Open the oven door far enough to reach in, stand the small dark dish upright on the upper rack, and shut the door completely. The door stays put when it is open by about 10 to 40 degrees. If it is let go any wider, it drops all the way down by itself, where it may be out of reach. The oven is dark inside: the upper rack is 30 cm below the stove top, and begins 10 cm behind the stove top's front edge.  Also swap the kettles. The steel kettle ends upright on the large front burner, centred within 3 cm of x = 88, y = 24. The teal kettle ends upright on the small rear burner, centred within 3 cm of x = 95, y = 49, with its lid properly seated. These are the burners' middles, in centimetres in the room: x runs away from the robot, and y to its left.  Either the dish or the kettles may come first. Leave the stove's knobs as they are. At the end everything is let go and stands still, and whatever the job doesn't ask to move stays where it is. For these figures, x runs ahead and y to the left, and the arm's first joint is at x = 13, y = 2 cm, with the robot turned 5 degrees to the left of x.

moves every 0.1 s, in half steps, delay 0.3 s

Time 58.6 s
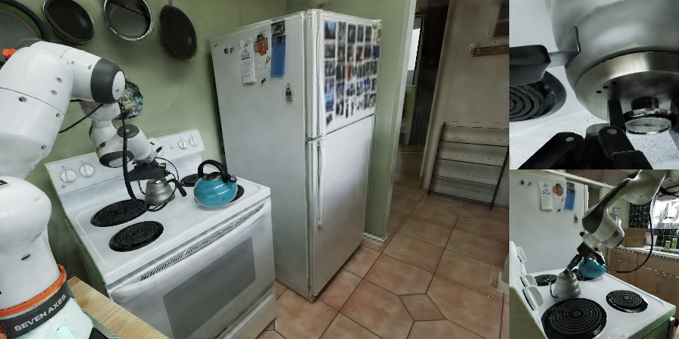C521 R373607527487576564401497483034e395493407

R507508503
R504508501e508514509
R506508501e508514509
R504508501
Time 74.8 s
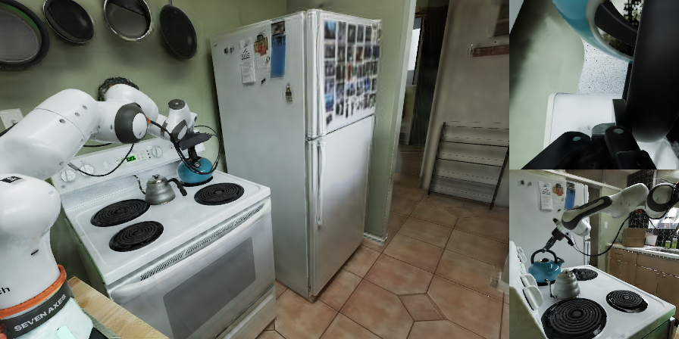C521 R405589580488573568410521462028e395524423

R499506496
R501506496
R501506496
R501506496498500498528
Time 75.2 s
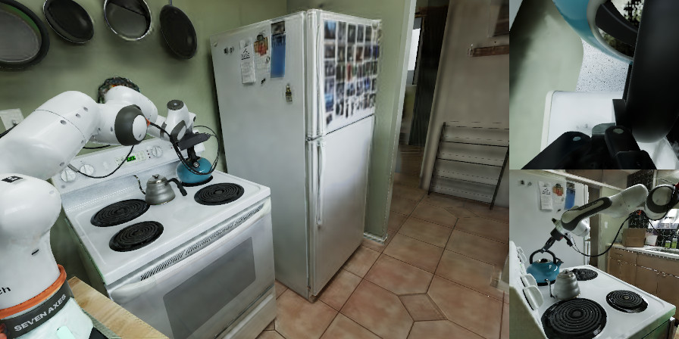C521 R404589581488572568410521462028e395526424

R501506496498500498528
R501506496498500498528
R501506496498500500522
R503504495498500500514
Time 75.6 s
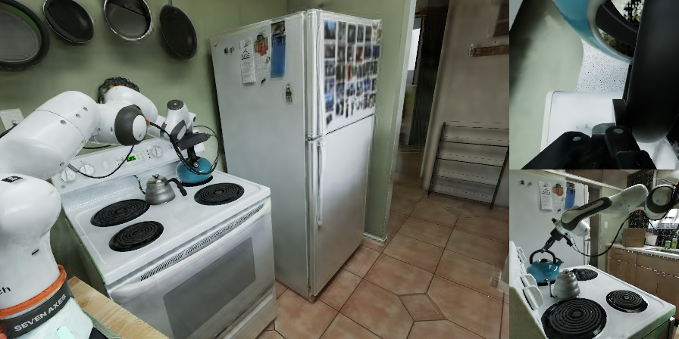C521 R404589581488572568410521462031e395526424

R506504497498500500505
R504502497
hold
hold
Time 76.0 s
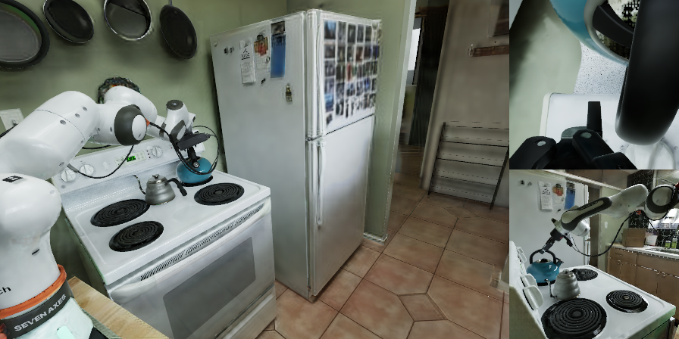C521 R403590581489573567410521462057e394526424

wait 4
R501488494
R502476488
R501452469
R498430452498502502500
R482436426490506504506
R464450402483510505506
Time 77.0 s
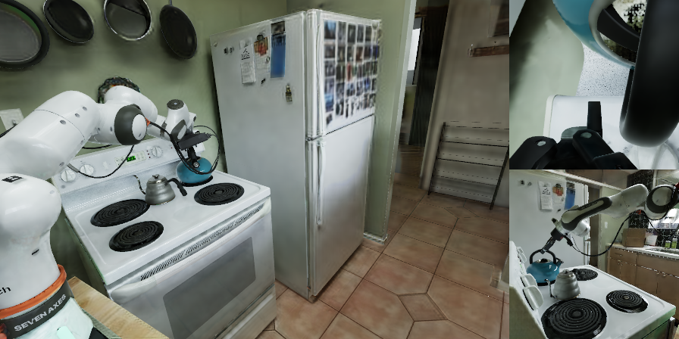C521 R404589581489573567410521462056e395524423

R438482368470518505505
R422508340460526504500
R412522318452532504500
R408524304450534506500
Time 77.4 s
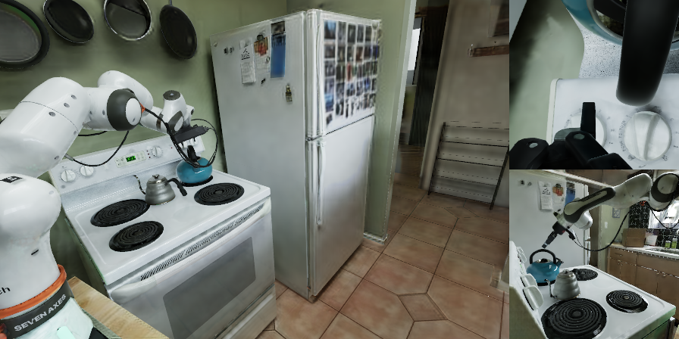C521 R404581577489574566409519464063e395515421

R411520298450536506500
R415520297450536506500
R425516313454534505500
R431514333460530504500
